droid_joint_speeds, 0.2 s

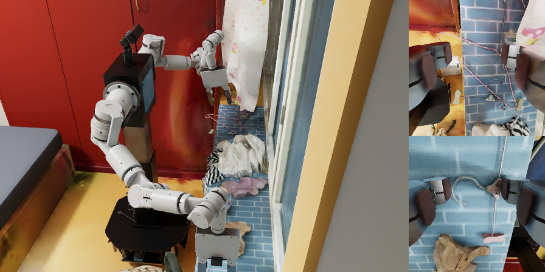R joints 162 -46 70 37 -146 108 65, 497 -778 15, 0 0 -100, -100 3 0, 100. L joints 13 61 118 102 -54 -151 54, 437 444 128, 18 25 -95, 98 -5 17, 101. Camera 532 -1624 1276, -8 82 -56, 100 10 0

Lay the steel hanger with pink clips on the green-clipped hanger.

[-0.01, 0.00, 0.00, -0.01, 0.00, -0.02, 0.00, 0.01, 0.00, 0.00, 0.00, 0.00, 0.00, 0.00, 0.00, 0.01]
